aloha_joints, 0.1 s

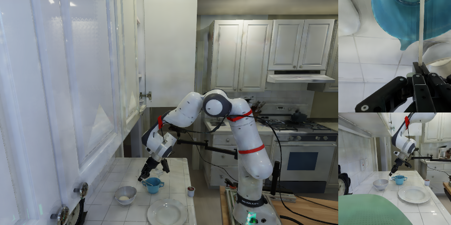R joints 4 20 -12 -127 94 161 -113, 609 -99 95, 56 19 -80, -31 95 1, 4. Camera 261 850 758, 17 -96 -23, -99 -17 0
[0.064, 0.354, -0.216, -2.214, 1.638, 2.813, -1.976, 0.05]

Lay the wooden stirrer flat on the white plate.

[0.128, 0.309, -0.263, -2.222, 1.197, 2.840, -1.526, 0.01]
